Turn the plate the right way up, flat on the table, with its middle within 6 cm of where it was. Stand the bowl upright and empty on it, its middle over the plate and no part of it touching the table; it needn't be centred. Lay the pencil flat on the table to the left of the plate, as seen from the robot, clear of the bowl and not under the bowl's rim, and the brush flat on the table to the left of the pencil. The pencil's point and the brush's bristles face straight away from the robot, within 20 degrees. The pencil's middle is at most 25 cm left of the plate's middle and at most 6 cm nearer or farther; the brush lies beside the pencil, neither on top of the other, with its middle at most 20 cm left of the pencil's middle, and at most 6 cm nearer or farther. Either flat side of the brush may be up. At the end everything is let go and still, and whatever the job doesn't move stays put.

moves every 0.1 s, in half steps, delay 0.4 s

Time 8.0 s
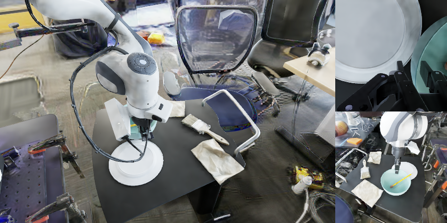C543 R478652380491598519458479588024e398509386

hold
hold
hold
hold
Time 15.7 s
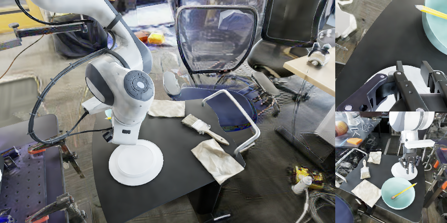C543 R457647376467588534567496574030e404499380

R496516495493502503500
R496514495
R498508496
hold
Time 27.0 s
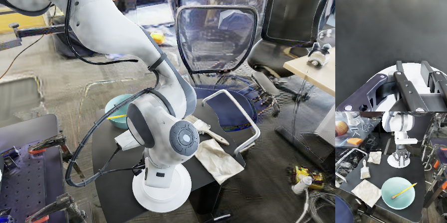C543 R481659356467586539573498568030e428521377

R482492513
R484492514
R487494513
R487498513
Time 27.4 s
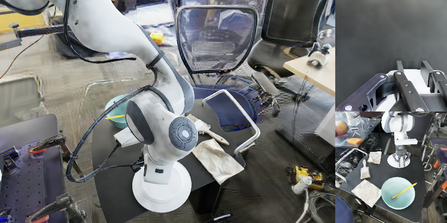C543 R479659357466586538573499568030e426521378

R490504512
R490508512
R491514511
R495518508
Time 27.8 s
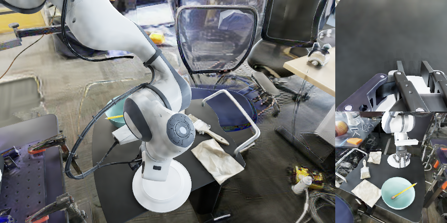C543 R477658359465586538572500569030e425520379

R498516503
R503520499
R505524496
R505524496
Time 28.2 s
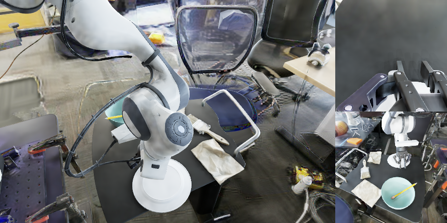C543 R476659361464585538572500569030e424520379

R507528493
R508532491
R510530492
R512534493
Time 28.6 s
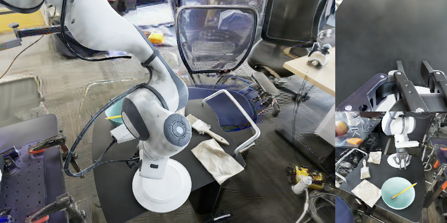C543 R475660362464585539573500569030e424520380

R513536494
R513534494
R516538494
R500500500500500500500
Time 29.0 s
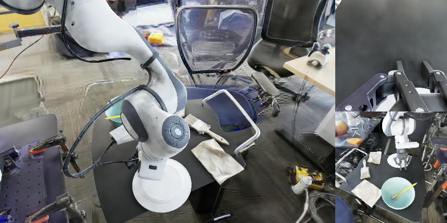C543 R474661362464585539573500568030e424521380

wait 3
R507500493
R514502485
R521504478
R527508472
R531512470
R532514468
R531518466500494500500
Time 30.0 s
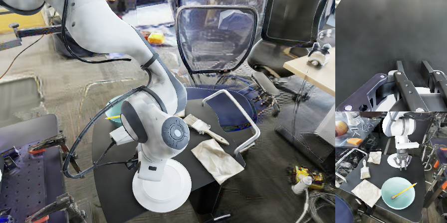C543 R474662361464585539573500568030e425521379

R530522464499492502500
R521526471499492502500
R517528473499492502500
R517528473497490501500
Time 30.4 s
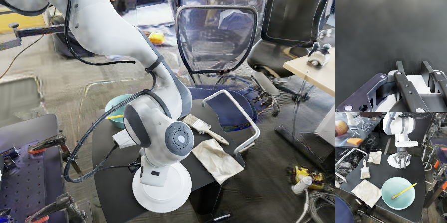C543 R478661358466585540575499566030e428521377

R518528469497490501500
R516526472497490501500
R518526469497490501500
R517528466496490500500
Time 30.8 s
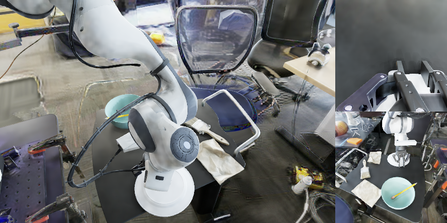C543 R481662356466584541576499565030e431522375

R519526462496490500500
R518526464496490500500
R514526466496490500500
R512530470496490500500
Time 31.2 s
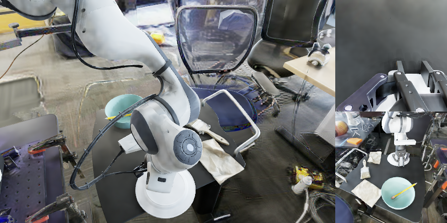C543 R482662355466584542576499565030e432523375

R508530472494490501500
R508528472494488501500
R500500500500500500500
hold
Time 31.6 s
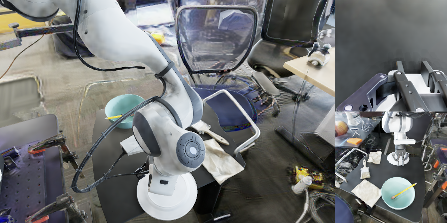C543 R483662354466584542576498565030e433523374

hold
hold
hold
hold
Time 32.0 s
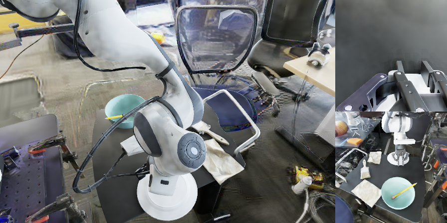C543 R483662354465584542576499565030e434523373

hold
hold
hold
hold
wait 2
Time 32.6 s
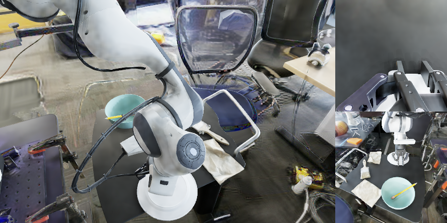C543 R484662354466584543577498564030e434523374

R499502497
R499504497
R498472499499508509500
R497442501500520519500
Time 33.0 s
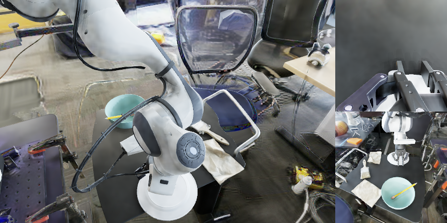C543 R483661354466584543576498565030e433523374

R504426490501540536500
R510422480503558552500
R519438467504574564500
R531456456507582571500
R541470448506586575500
R544482445508588576500
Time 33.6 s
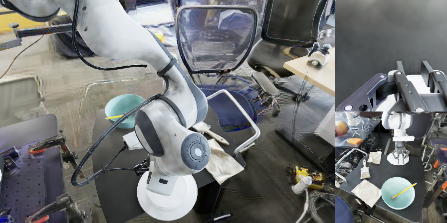C543 R483656354463580546583507555030e435522372

R542492446507586578500
R540498452507584578500
R544502457507586578500
R545502460507586578500
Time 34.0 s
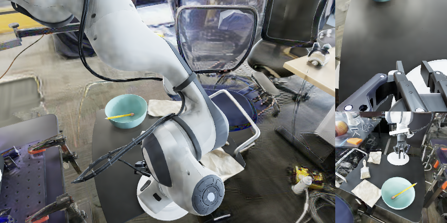C543 R486648347462566565592536516030e445522361

R547500456509586579500
R547498452510586577500
R546504435518582576500
R543508421525580573500
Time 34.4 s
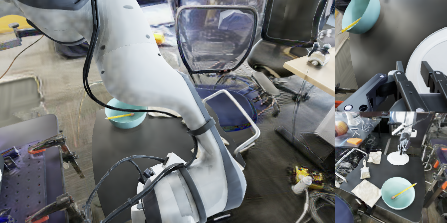C543 R491647338473552581570569479030e456526346

R531524392545558555500
R521538366563538535500
R517560380565520518500
R512582403562508507500
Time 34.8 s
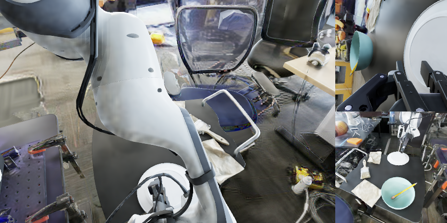C543 R496647329492542590525589461030e461530332

R509582453547500501500e451656331
R512574496534494498500e449624382
R515544517521490497500
R521518516511488498500
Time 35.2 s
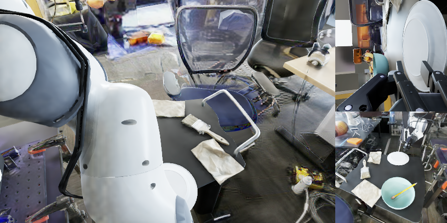C543 R498651311509519598500598481030e463543309

R520502506504490498500
R518494497501492498500
R513492494
R510494492
